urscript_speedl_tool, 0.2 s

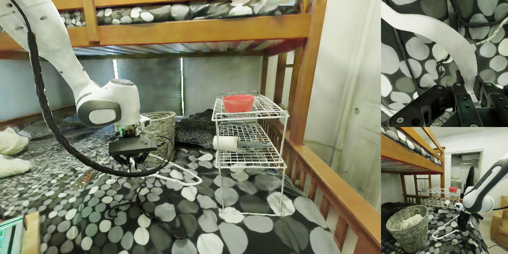R -228 368 647, -7 97 22, -96 -1 -28, 17. Camera 511, 0 30 95, 100 1 0

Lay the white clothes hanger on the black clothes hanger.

speedl(in_tool([0.032, -0.004, 0.126, -0.01, 0.01, 0.01]), a=5)
rq_move(255)
